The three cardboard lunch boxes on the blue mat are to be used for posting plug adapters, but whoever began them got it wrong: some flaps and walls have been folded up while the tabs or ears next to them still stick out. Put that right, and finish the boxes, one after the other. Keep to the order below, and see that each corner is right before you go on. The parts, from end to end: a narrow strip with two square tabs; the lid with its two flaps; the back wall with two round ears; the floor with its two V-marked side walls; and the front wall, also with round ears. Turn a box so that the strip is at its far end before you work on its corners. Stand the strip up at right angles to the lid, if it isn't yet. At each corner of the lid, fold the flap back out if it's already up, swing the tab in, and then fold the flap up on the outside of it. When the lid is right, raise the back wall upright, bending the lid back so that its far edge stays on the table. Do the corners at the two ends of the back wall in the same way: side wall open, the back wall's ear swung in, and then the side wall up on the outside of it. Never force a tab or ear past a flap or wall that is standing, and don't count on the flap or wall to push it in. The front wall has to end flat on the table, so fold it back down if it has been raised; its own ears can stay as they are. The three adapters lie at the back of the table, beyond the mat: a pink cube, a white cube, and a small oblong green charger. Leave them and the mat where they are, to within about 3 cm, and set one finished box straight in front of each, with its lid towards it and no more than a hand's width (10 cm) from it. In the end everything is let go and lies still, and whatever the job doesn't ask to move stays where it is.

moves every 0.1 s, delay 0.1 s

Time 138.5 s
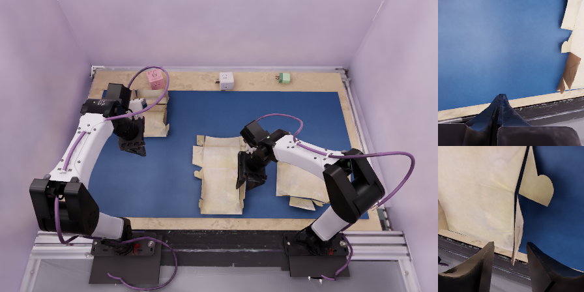C562 R516730335468595498595532499036 L438705354521596520598479500000

R510463500500500500500 L592502535504499480500
R490479504505504501500 L590507536504500479500
R469491506509508503500 L590512535503501479500
R466506500508507503464 L579520530500501481500
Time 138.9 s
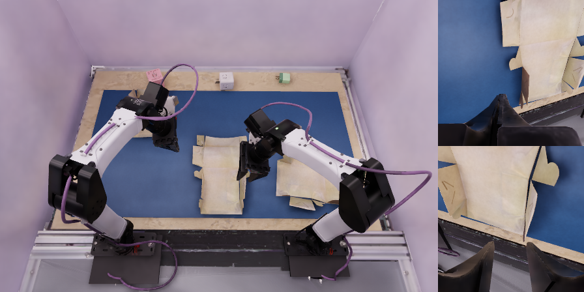C562 R515718337465594503594535500036 L461709359533592520594467496000

R467514495507505503464 L570526526499502483500
R483516498504505502477 L550524519498501486500
R496517499501504499500 L535521514498501489500
R501513499500503499500 L522509510500500492500
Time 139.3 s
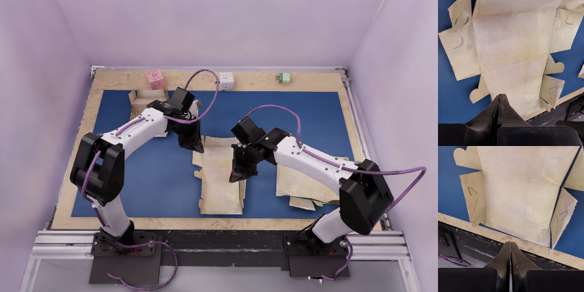C562 R505718336461591512592539500000 L481720364544589515590456496000

R503511499 L514502507500500494500
R503511497 L510499504500501495500
R504512496498501498500 L507499502500501496500
R504510496498501498500 L506499502499501496500
